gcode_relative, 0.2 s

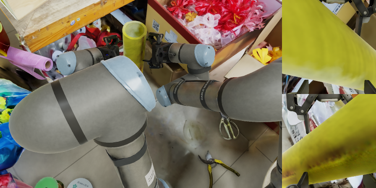R 679 64 341, 56 65 -52, 69 -1 73, 87. L 678 153 335, 58 -62 -53, -69 -3 -72, 87. Camera 47 144 1088, 48 -6 -88, -7 -100 3

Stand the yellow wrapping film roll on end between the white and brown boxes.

T1 G91 G1 X0.7 Y-0.2 Z-0.1 A0.0 B0.0 C0.0 S87.2
T2 G91 G1 X0.4 Y0.3 Z-0.2 A0.0 B0.0 C0.0 S87.4
